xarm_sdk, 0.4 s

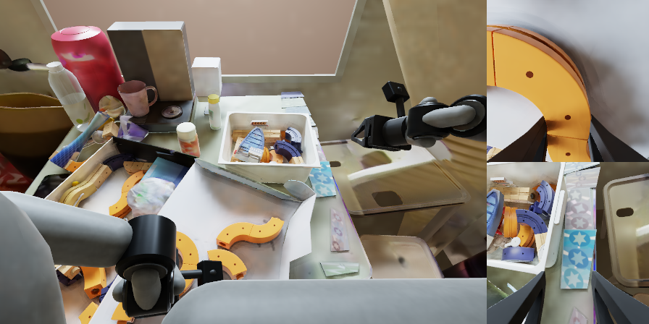R 522 -241 224, 66 24 -71, 10 -97 -24, 41. L 214 218 96, 12 19 -97, -98 -14 -14, 33. Base. Camera 63 62 608, 70 -1 -71, -1 -100 1
right.set_servo_cartesian([521.8, -240.6, 224.1, -161.2, -41.4, -7.0])
right.set_gripper_position(383)
left.set_servo_cartesian([213.9, 217.7, 96.4, -171.6, 9.9, -80.6])
left.set_gripper_position(308)
base.move(0.0, 0.0, 0.0)

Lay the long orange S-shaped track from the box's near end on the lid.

right.set_servo_cartesian([522.1, -240.4, 224.1, -161.3, -41.4, -6.9])
right.set_gripper_position(393)
left.set_servo_cartesian([214.4, 217.7, 95.6, -171.7, 9.9, -81.0])
left.set_gripper_position(480)
